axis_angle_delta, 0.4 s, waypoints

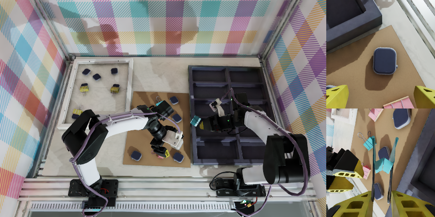R 238 -160 113, 10 80 -59, 27 -60 -75, 17. L 161 -21 71, -29 -49 -82, -87 50 1, 68. Camera -167 10 960, 51 0 -86, 0 -100 -1

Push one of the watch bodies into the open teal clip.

right position: -2.0 0.9 0.4; rotation: 0.77 0.30 0.56 8.0; gripper: 0.0
left position: -0.1 0.0 0.4; rotation: 0.45 0.11 -0.88 1.4; gripper: 6.8
